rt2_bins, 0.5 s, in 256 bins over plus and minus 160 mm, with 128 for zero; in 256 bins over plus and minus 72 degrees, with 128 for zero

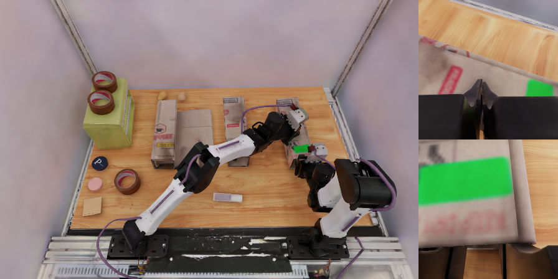R 327 -311 31, 94 3 -33, 3 -100 1, 34. L 411 -289 113, 39 -88 -26, -91 -40 -1, 0. Camera -177 42 951, 55 2 -83, 1 -100 -2

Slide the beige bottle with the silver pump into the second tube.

0 127 128 127 128 129 128 113 128 127 131 127 127 128 255
